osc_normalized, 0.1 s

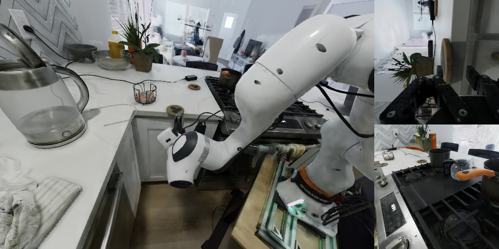R 605 174 1, 74 -67 -4, -4 2 -100, 39. Camera 260 558 382, 45 -64 -62, -73 -66 15

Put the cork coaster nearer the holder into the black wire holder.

[0.017, -0.015, 0.002, 0.000, 0.000, 0.000, 0.10]
